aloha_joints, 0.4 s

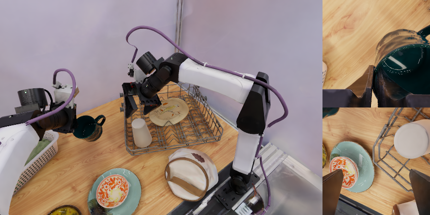R joints 22 101 102 -53 -15 26, 380 -89 238, 46 45 -77, 13 -89 -44, 83. L joints -16 107 99 -33 18 22, 476 123 219, 60 -51 -62, -70 -71 -10, 5. Camera -47 89 684, 60 -41 -68, -57 -82 0
[-0.287, 1.865, 1.734, -0.572, 0.316, 0.388, 0.06, 0.388, 1.757, 1.774, -0.918, -0.253, 0.458, 0.99]

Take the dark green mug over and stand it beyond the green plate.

[-0.321, 2.078, 1.998, -0.968, 0.142, 0.254, 0.00, 0.471, 1.941, 2.028, -1.172, 0.021, 0.220, 1.00]
